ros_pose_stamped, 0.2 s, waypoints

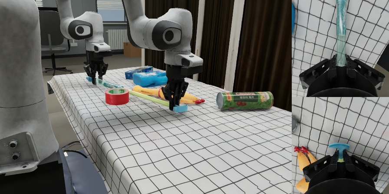R 489 -182 40, -1 1 -100, -95 -30 1, 15. L 336 298 40, 0 0 -100, -95 -30 0, 26. Camera 25 -843 337, 44 84 -32, 89 -46 1
right_pose: {position: {x: 0.4890, y: -0.1825, z: 0.0396}, orientation: {x: 0.805, y: -0.593, z: -0.006, w: 0.000}}
right_gripper: {position: 0.0153}
left_pose: {position: {x: 0.3360, y: 0.2983, z: 0.0400}, orientation: {x: 0.807, y: -0.591, z: 0.000, w: 0.000}}
left_gripper: {position: 0.0263}

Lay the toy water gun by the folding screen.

right_pose: {position: {x: 0.4917, y: -0.1837, z: 0.0338}, orientation: {x: 0.805, y: -0.594, z: -0.002, w: 0.000}}
right_gripper: {position: 0.0002}
left_pose: {position: {x: 0.3387, y: 0.2991, z: 0.0334}, orientation: {x: 0.806, y: -0.591, z: -0.001, w: -0.001}}
left_gripper: {position: 0.0002}
